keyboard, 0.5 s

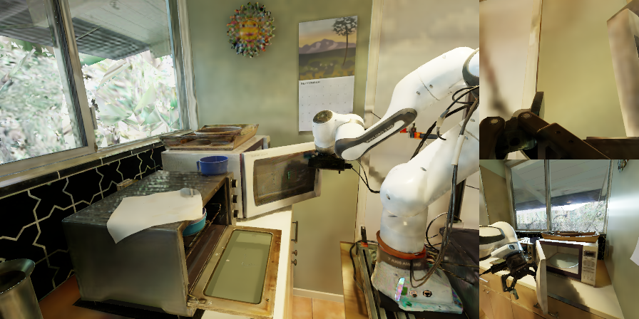R 404 330 1043, 31 78 54, -87 -1 50, 89. Camera 498, -1 24 97, 100 5 0

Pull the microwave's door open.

> d14 f1 s63 e5 x1
